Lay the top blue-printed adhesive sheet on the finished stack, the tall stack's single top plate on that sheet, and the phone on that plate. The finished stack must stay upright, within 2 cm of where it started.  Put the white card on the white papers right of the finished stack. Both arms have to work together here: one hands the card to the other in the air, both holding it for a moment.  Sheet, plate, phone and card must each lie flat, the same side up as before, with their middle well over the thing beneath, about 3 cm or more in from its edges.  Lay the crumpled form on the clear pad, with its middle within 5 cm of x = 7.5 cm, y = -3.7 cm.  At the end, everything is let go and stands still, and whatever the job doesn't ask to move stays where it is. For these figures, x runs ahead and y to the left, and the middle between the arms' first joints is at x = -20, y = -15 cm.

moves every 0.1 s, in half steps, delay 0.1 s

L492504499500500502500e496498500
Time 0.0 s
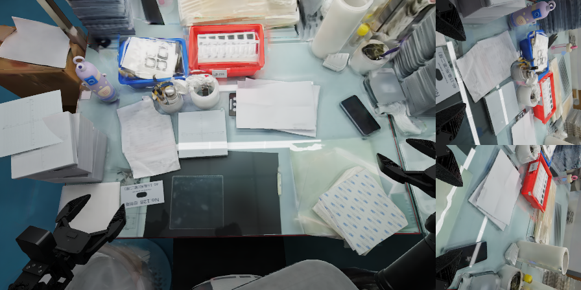C572 R616661299467557575591499541093e585656196 L426662264521557580597499475093e437624133

L468512496497500508500e484490497
L435524489495498518500e468478494
L401530486494498526500e454464492
L373534480491500533500e440454493
L349532478491502541500e428444498
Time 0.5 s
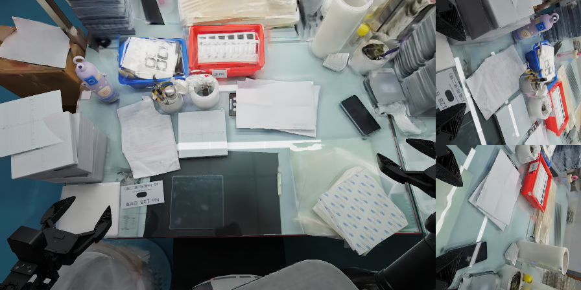C572 R616661299467557575591499541093e585656196 L411667262512561578596512475093e430619132

L335522481490506547500e419434504
L327510484490512551500e413428515
L328494495490518553500e410424525
L335482505492524554500e409422539
L352470522492530554500e410422551
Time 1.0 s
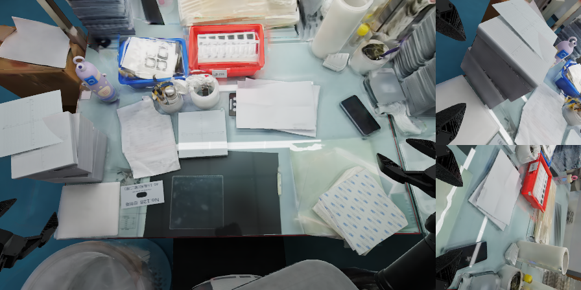C572 R616661299467557575591499541093e585656196 L365667261491566574575554461093e407601138

L371468536490534551500e413426565
L398466552490540547500e418432578
L423472560491544543500e427442587
L451482566491546537500e437452593
L473494566490546529500e444464598
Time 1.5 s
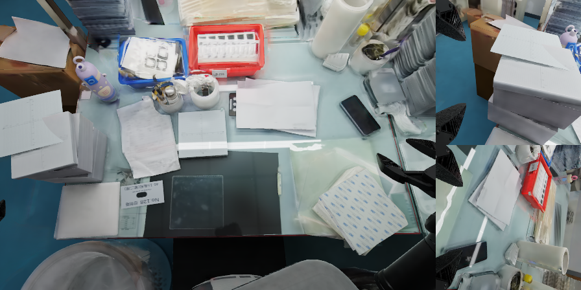C572 R616661299467557575591499541093e585656196 L343659274491567574528573438093e388585157

L493506564488546523500e454476599
L506516557489542517500e464488596
L518526548489538513500e473496588
L523532536489534509500e480502579
L526532526490528503500e487508567
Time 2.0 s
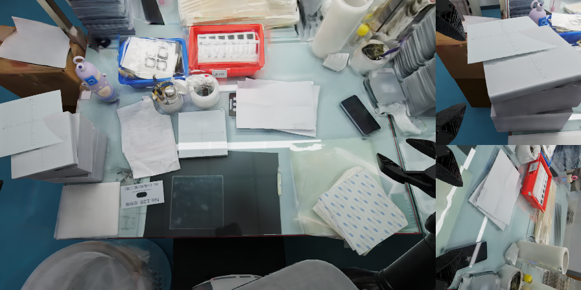C572 R616661299467557575591499541093e585656196 L346664288508573567491568427093e379581178

L523528520492522501500e492510554
L517522513494516502500e495508538
L510514507496508502500e498504522
L504506502e500500506
hold
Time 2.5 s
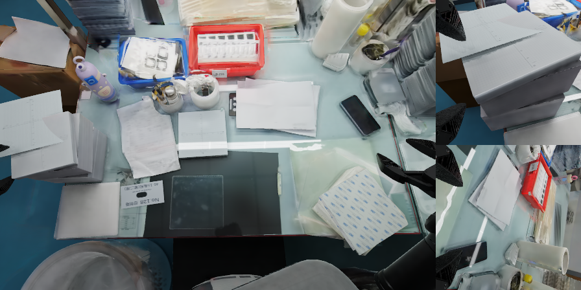C572 R616661299467557575591499541093e585656196 L350669290515577562482564426093e377583188

hold
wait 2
L500504502
L500508502
L500510502
L498512502
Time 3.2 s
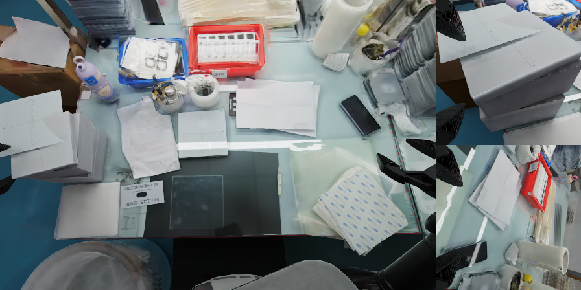C572 R616661299467557575591499541093e585656196 L350669291515576563481564426093e377583189

L498512502
L498514500
L498512498
L498510498
L498510498
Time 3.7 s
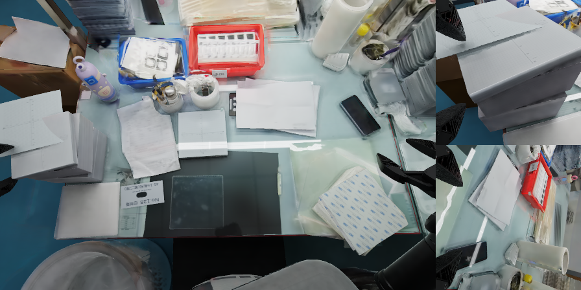C572 R616661299467557575591499541093e585656196 L350672291515577563481564426093e377584190

L498510498
L498510498
L498510498
L498510498
L498510498
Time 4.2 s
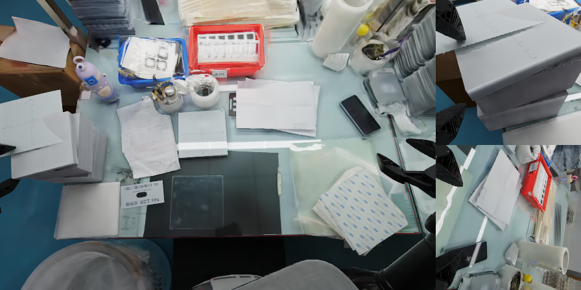C572 R616661299467557575591499541093e585656196 L350673292515576563481565426093e377584191

L500500500
L500500500500500500500
hold
hold
hold
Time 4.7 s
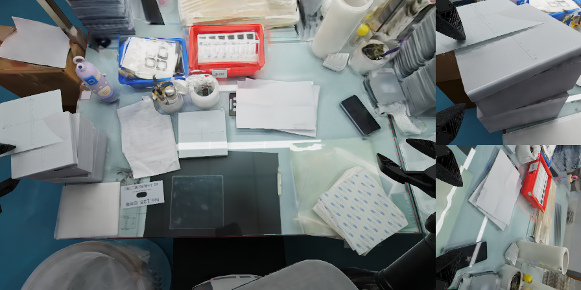C572 R616661299467557575591499541093e585656195 L350673292515576563481565426093e377584191

hold
R506506496498500498500e502500496
R525520488495504490500e505498482
R550538476492506477500e511494463
R573552462489508465500e518490443
R595562445483508457500e524482428
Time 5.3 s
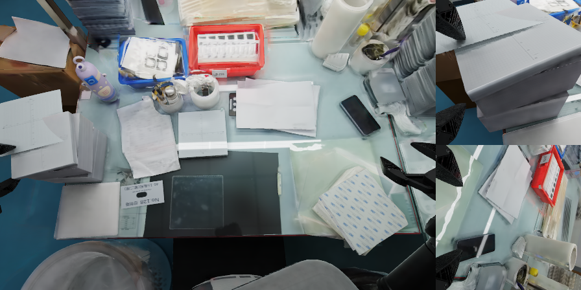C572 R625667295479565574591486538093e587654188 L350673292515576563481565426093e377584191

R606564432480506448500e529474416
R614556425481502440500e531464406
R613546421481494436500e534452400
R607532420481488434500e536438399
R588522425483480434500e538426399
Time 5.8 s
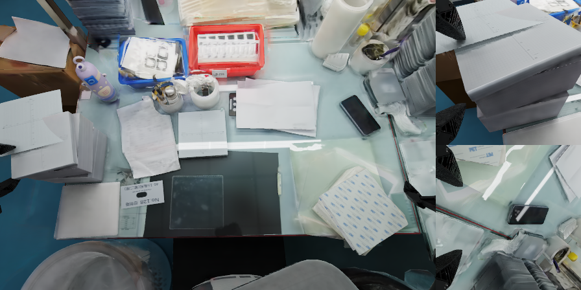C572 R654678279518575564571445544093e595643167 L350674292515576563481565426093e377584191

R563514435483468436500e540414403
R537512441484460443500e541402413
R508514448486452451500e540394423
R478524446485448461500e539388435
R450530444486444473500e536386449
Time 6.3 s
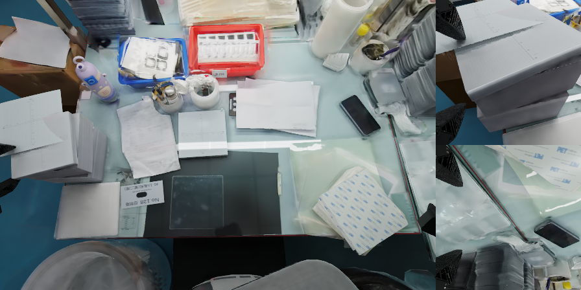C572 R660679268530567568520426565093e604623148 L350674292515576563481565426093e377584191

R429536436485442483500e535388463
R415538427485444493500e532392476
R406538418484448503500e529398486
R407534412485454509500e526406496
R415526409485462511500e522416502
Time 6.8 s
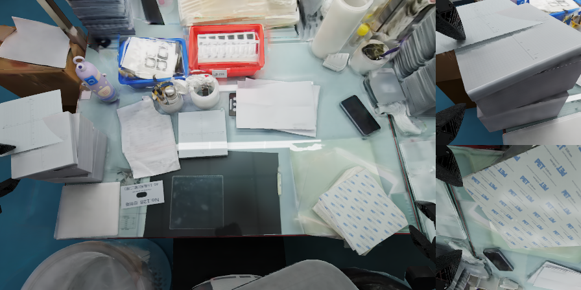C572 R638687253499572569479432570093e612597140 L350674292515576563481565426093e377584191

R423520414485468513500e518428505
R438512427489476513500e515444509
R456506442491484511500e511460509
R475504462493490508500e508476505
R493502485e504490502
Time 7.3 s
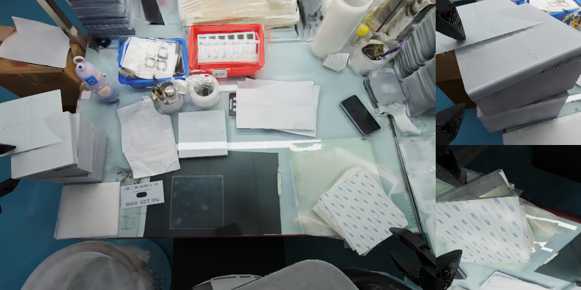C572 R621690235476576560470435570093e616582141 L350674292515576563481565426093e377584191

hold
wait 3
R500504500
R500506500
R498508502
R500510504
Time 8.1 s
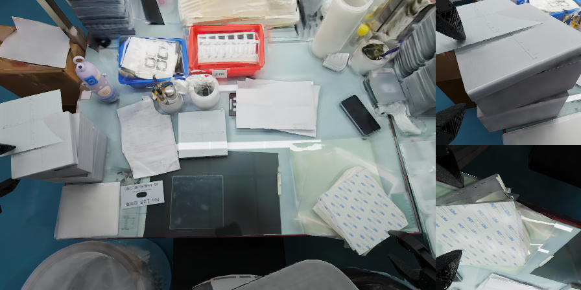C572 R620691234474577559469436570093e616582142 L350674292515576563481565426093e377584191

R500508502
R500506502
R498508502
R498510504
R500510504
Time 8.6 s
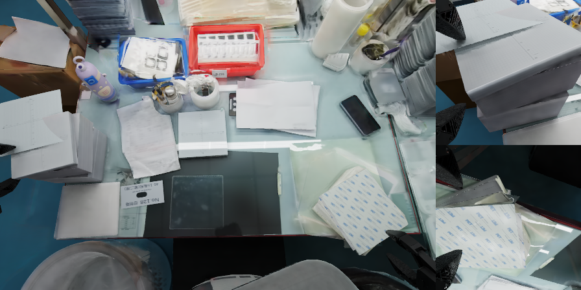C572 R620693234474577559469436570093e617583142 L350674292515576563481565426093e377584191

R500506502
R500506502
R500508502
R498508504
R498510504
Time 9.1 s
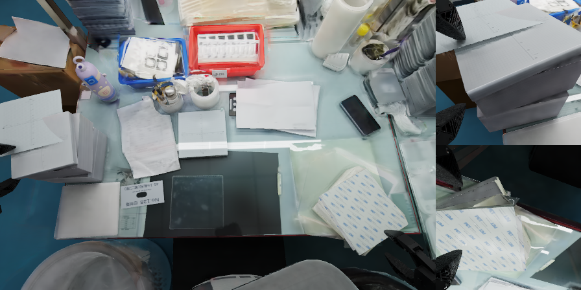C572 R620695234474577559469436570093e617584143 L350674292515576563481565426093e377584191

R500506502
R500506502
R500508502
R498510504
R498510504
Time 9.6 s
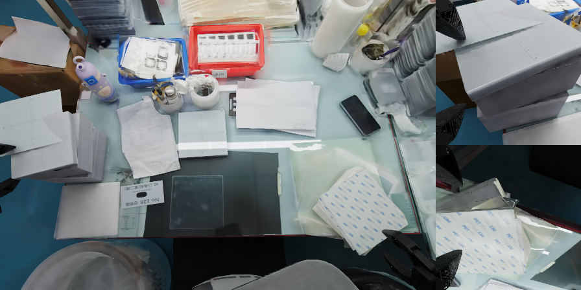C572 R620697234474577559469436570093e618586143 L350674292515576563481565426093e377584191

R498506502
R500506502
R500508502
R500510504
R500510504
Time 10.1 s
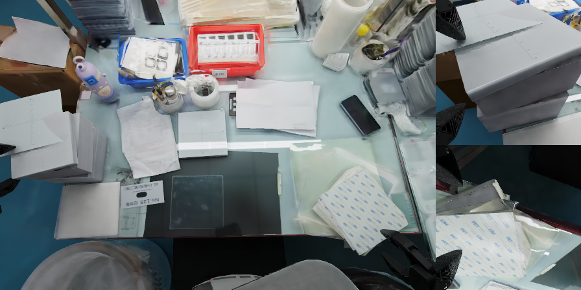C572 R620699234474577559469436570093e618587144 L350674292515576563481565426093e377584191

R500506504
R498506502
R498508502
R498510502
R500510504
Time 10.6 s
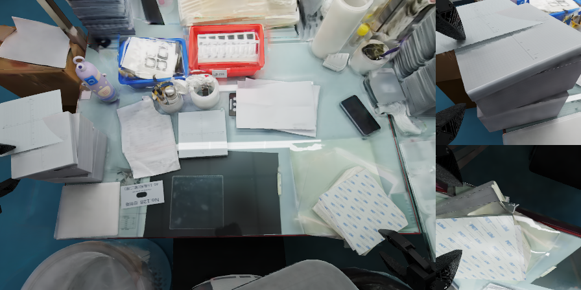C572 R620701234474577559469436570093e619588144 L350674292515576563481565426093e377584191

R500506504
R500506504
R500508502
R498510502
R498510502
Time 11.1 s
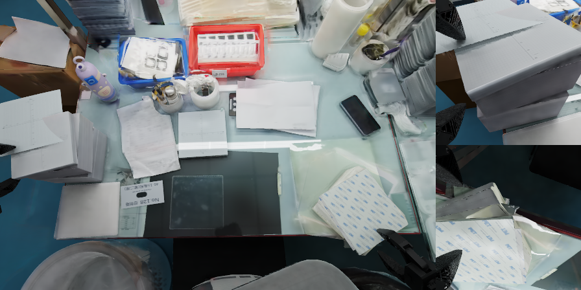C572 R620703234474577559469436570093e619590145 L350674292515576563481565426093e377584191

R498506504
R500506504
R500508502
R500510502500502500500
R500510502
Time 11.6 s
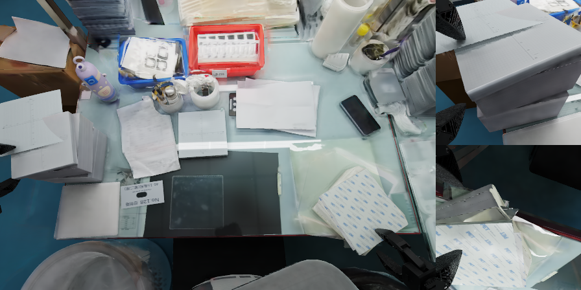C572 R620705234475577559470436570093e619591145 L350674292515576563481565426093e377584191

R498506502
R500506502
R500506502
R500508502
R498508502
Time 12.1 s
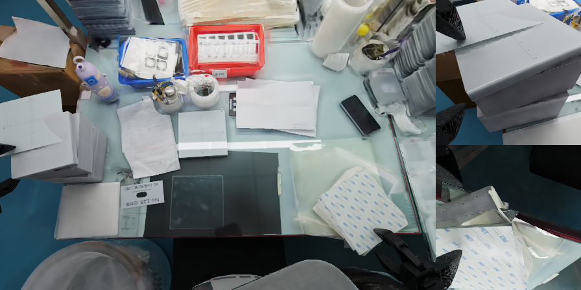C572 R620707234475577559470436571093e619592146 L350674292515576563481565426093e377584191

R498508504
R500508504
R500500500
R500500500
hold
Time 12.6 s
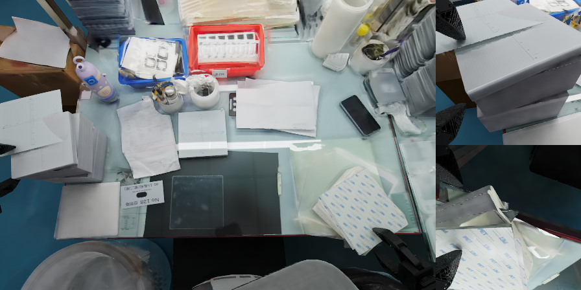C572 R620707235475577559470436571093e620593146 L350674292515576563481565426093e377584191

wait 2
R500504498
R502506496
R507506487
R514506477
R516504469 L498504500
R519504465 L496506498
R519506465 L487506491
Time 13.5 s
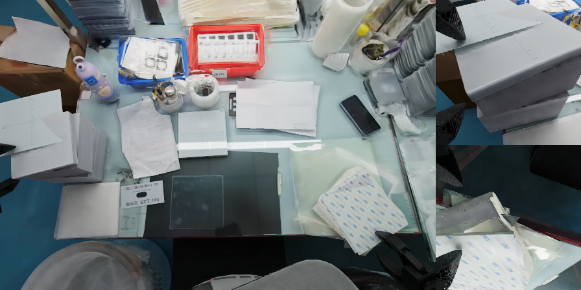C572 R622707231474576560470435570093e619592146 L350674292516576564481565427093e377585191

R521506468 L479506484
R521504466 L471506482
R521504466 L471506482
R519506465 L469506482496498502500
R519506467 L470506480
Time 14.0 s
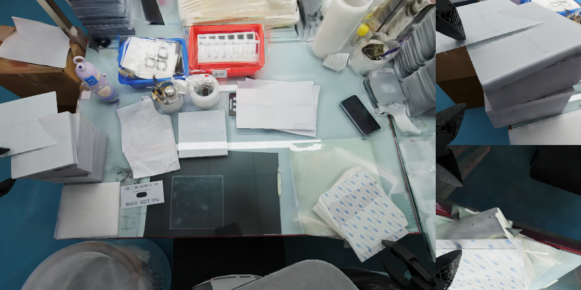C572 R626707226474576560470435570093e619590145 L346674290516576564481566427093e377585193

R509490483512502505481 L485488491512498497481
R498470504527502512481 L502470506529498492481
R495472508531502514467 L503468508533500491468
R497476510533500515476 L503474508533500491477
R497482510533500515470 L499482508533498493470
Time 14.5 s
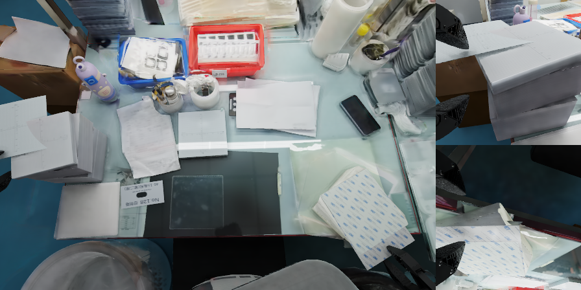C572 R626701224468558575477419554061e618593144 L344668291520558579486581443062e377587193

R497488510531502512479 L500488506533498493479
R497490510531502512473 L500490504533500493473
R497488510533500515481 L500492504533500493482
R497492508533500515476 L500496502533500493477
R499496510531500514484 L500500502531500492484
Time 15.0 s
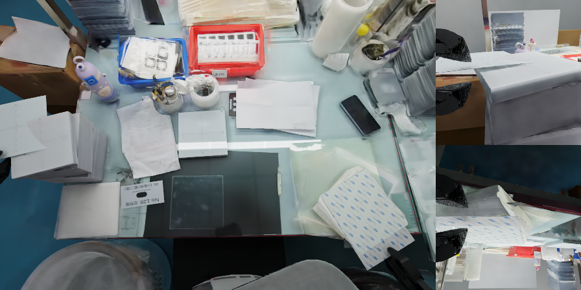C572 R625697226462529588489404526026e618603147 L345663293523527593493596473026e377591198

R497500510517500507475 L500504504514500495475
R497498514506500502481 L502502506502500500481
R497496508500500500490 L496490506502498500490
R498500504498500500494
R494480504506500502494 L504480500506500498500
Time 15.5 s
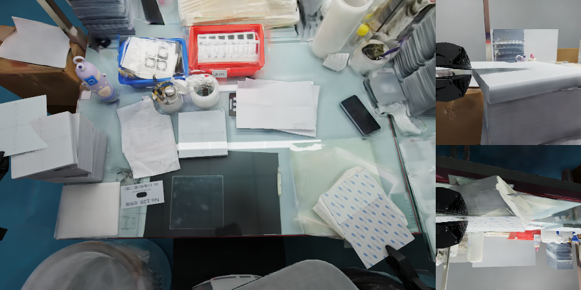C572 R625696229461520590492402519007e618609150 L345662294523520595495598480006e378594201

R489460507512498505494 L510462501512500497500
R470440520514494505495 L530440500514500497497
R453428532511490507500 L548426504514502497500
R442424544510486507500 L562416507516502495500
R438428547508484503500 L568420507514502495500
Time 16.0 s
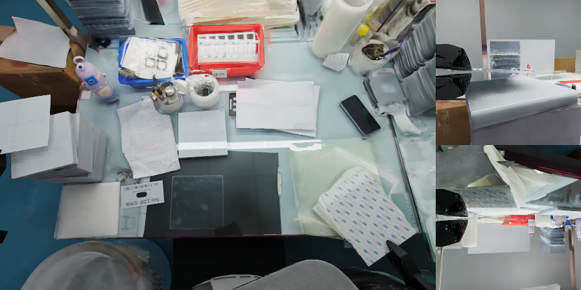C572 R616681235455509589497400509003e618604147 L354651294524512596497599489003e377587190

R434432549506484502498 L576426506510502497499
R434434551504484502498 L578428506508502497499
R455458533502490500498 L554446504506502496499
R479478514 L524468504
R492492505500498500498 L508482503
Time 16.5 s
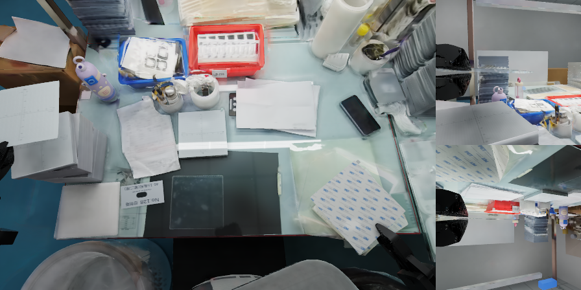C572 R604669245446507584497400506003e619599146 L368639294526508596498600493003e379580177

R494492506 L508484503
R491492507500498502498 L506484502
R492492505 L506484502
R494494506500498500498 L504486502
R494494506 L506486504
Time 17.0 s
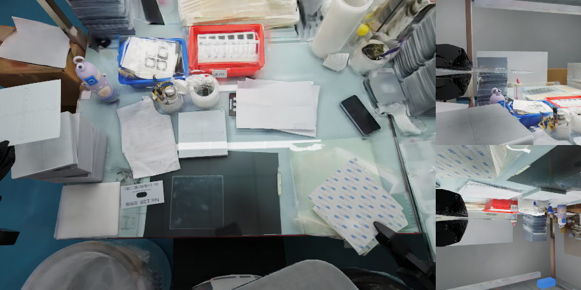C572 R602668246445506583497400506003e619598146 L371638294526508596498600493003e380579175

R494494506500498500498 L504486504
R494494506 L506484502
R494494506500498500498 L504484502
R492492503 L504486502
R492492505500498500498 L504486502
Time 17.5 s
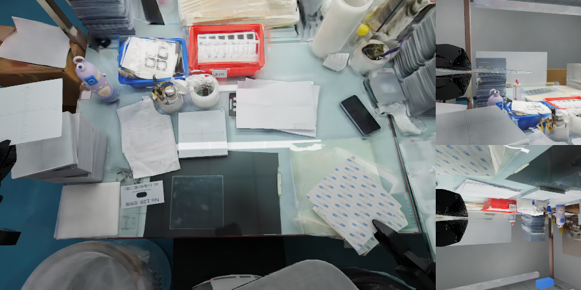C572 R600667247444507583497400506003e619598146 L372637294526508596498600493003e380578174

R494494506 L506486502
R494494504502498500498 L506484504
R496494504 L502486504
R498496504 L500488502
R498496502 L498490502
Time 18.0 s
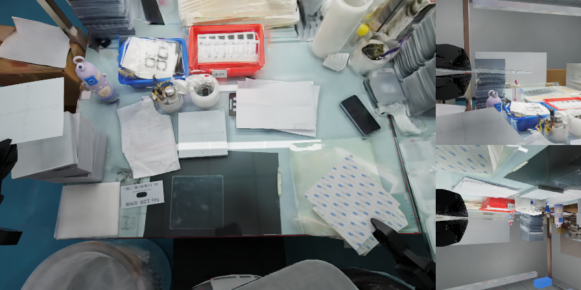C572 R599666248443506582496400505003e619597146 L374635294526507596498600493003e380577173

L498492502
L498492504
L498492504
L498492502
L498496500
hold
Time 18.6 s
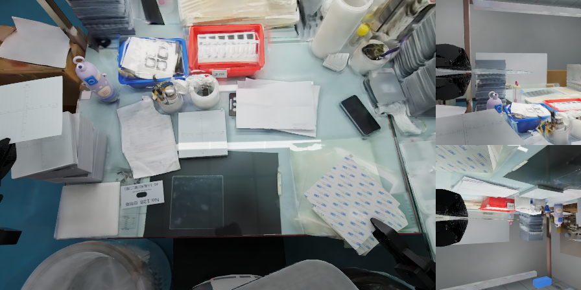C572 R599665248443506582497400505003e619597147 L373635295526507596498600494003e380577173

hold
hold
R491502507500498500498 L508502499500502500499
R483502515500494500498 L516506499
R474504520498494500498 L522510498
R474504520498494500498 L522510498
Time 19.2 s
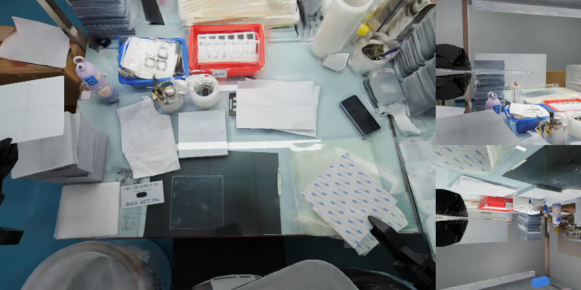C572 R596666251441507580496400505003e620598148 L376635295527506596498600494003e380577172

R475504518500494500498 L522510496
R475504518500494500498 L522510496
R475504518500494500498 L522510496
R475502518500494500498 L522510498
R475502518500494500498 L524510498500502500499
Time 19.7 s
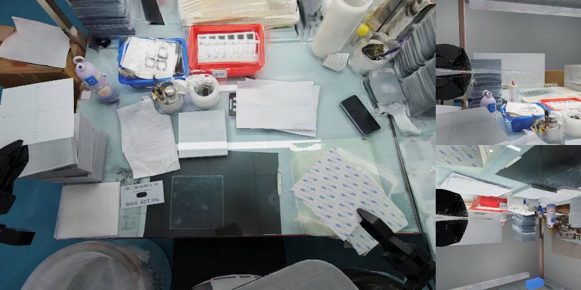C572 R590666255437507577496400505003e622601151 L381637294527506596498600494003e381577171

R477504518500494500498 L522510496
R477504518500494500498 L520510498
R477504518500494500498 L522512498
R475504518500494500498 L522512496
R475506518498494500498 L522512496498502500499
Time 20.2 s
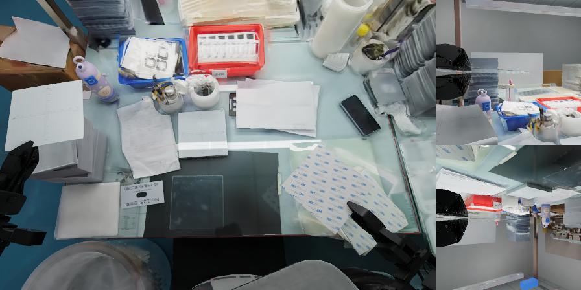C572 R585667259434506575496400505003e624603154 L385639294527506596498600494003e381577171

R475504518498494500498 L522512496
R475504518500494500498 L522512496
R475504518500494500498 L522514496
R475506518500494500498 L522512496500502500499
R475504518500494500498 L522512498
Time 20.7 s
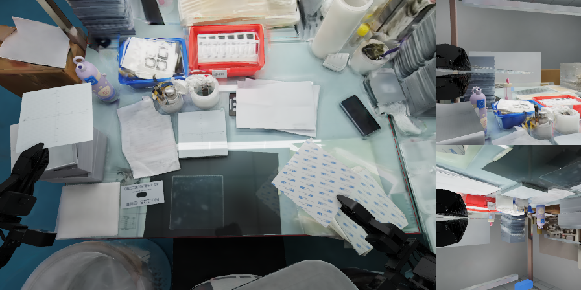C572 R579668264430507571495400505003e626606158 L390641293528506596498600494003e381578171

R477504518500494500498 L522514498
R477504518500494500498 L524514498
R477506518500494498498 L524514496
R477508518498494498498 L524512496
R477506516 L522512496498504500499
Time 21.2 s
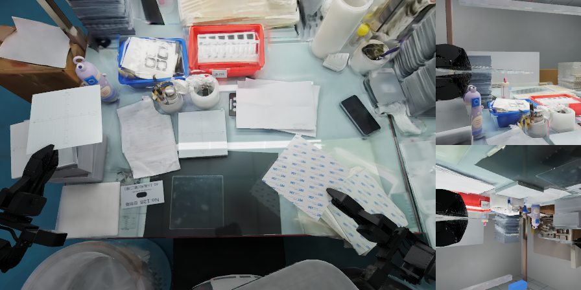C572 R573669269427507567495400505003e628609163 L395644293528506596498600494003e381578172

R477506516500494500498 L524512498
R477506516500494500498 L522514498
R478506518500494500498 L524514496
R477508518500494500498 L524514496
R477508518498494498498 L524514498
